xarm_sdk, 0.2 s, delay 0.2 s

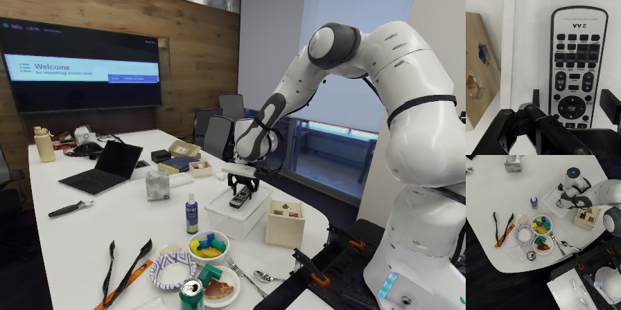R 600 -64 138, 0 -1 -100, 91 42 0, 70. Camera -34 567 641, 71 -63 -33, -66 -75 3
arm.set_servo_cartesian([599.7, -63.7, 138.0, -179.9, 0.3, 114.7])
arm.set_gripper_position(680)

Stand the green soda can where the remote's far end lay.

arm.set_servo_cartesian([578.7, -28.1, 175.8, -180.0, 0.2, 121.2])
arm.set_gripper_position(679)
